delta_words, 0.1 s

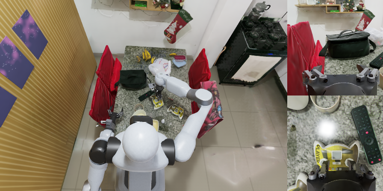R 147 1224 684, -1 100 0, -26 -1 96, 48. L -205 1188 582, 16 26 95, 99 2 -17, 90. Camera 1306, 1 86 50, 100 -2 0

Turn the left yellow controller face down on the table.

R left 4 down 4 near 4 tipaway 0 close 1
